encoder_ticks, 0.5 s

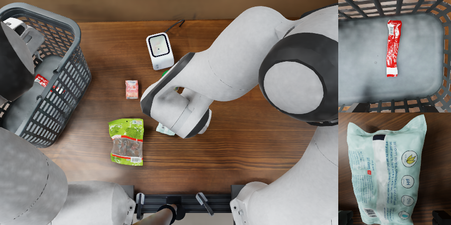R joints 5 30 40 -148 71 179 33, 277 29 43, -12 34 -93, -34 -90 -28, 78. L joints 3 14 29 -129 -19 128 31, 431 493 195, -9 -23 -97, 86 -50 4, 50. Camera 26 26 902, 32 2 -95, 0 -100 -2
2107,2388,2504,358,2857,4083,2421,78,2080,2206,2380,580,1828,3502,2402,50

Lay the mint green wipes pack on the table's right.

2165,2408,2455,393,2822,4077,2464,78,2068,2119,2394,579,1905,3423,2330,51
